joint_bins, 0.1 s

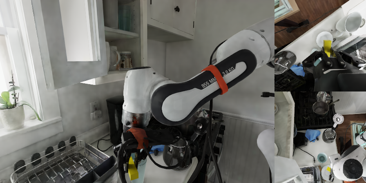R joints 56 -5 -13 -125 -1 126 68, 399 369 203, 6 8 -99, 40 91 10, 29. Camera 86 616 566, 72 -65 -22, -67 -74 -2

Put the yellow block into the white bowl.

128 137 129 125 130 140 128 1
